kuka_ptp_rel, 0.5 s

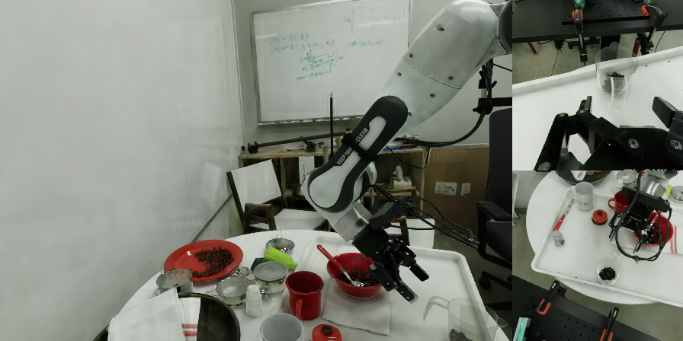R joints -3 46 -7 -99 4 93 -3, 416 -69 101, -77 11 -63, 14 99 -1, 83. Camera 383 560 520, 55 -80 -24, -83 -55 -7

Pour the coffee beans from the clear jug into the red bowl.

PTP_REL {A1 -0.05, A2 -0.05, A3 0.05, A4 -1.86, A5 0.13, A6 1.80, A7 0.24}
